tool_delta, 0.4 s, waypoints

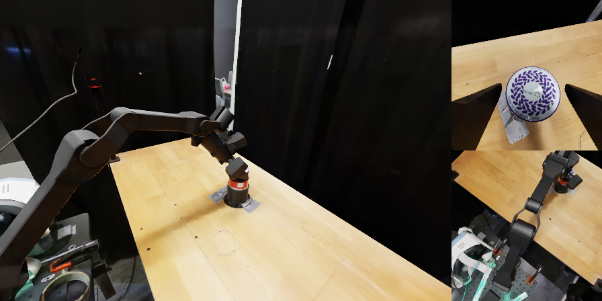R 63 354 546, 62 75 21, 35 -3 -94, 86. Camera 485, 2 46 89, 100 -4 0

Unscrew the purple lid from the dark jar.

R501500500501500499460
